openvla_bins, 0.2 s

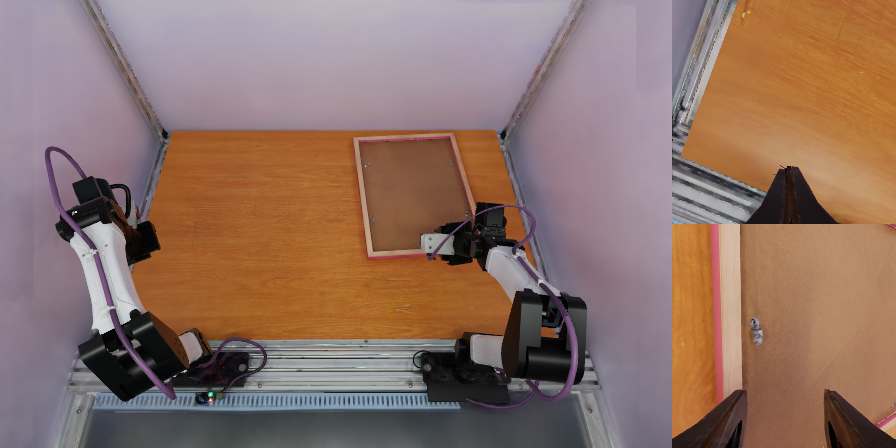R 269 39 999, -34 -8 94, -6 -99 -11, 39. L -423 64 847, -11 29 95, 90 -37 22, 0. Camera 967, 1 -51 -86

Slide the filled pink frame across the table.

130 128 129 91 146 123 112 128 128 128 128 128 128 0
